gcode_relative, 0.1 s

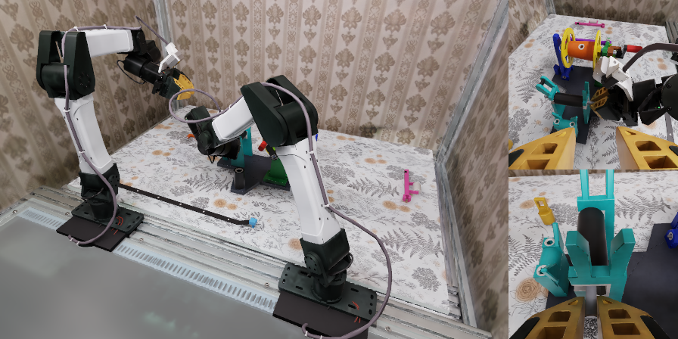R 336 78 104, 86 5 -51, 4 -100 -5, 7. L 313 202 272, 19 -88 -43, -98 -22 3, 30. Camera -405 -304 598, 76 31 -58, 38 -92 0

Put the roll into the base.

T1 G91 G1 X0.0 Y0.0 Z0.0 A0.0 B0.0 C0.0 S0.0
T2 G91 G1 X0.0 Y0.0 Z0.0 A0.0 B0.0 C0.0 S30.1
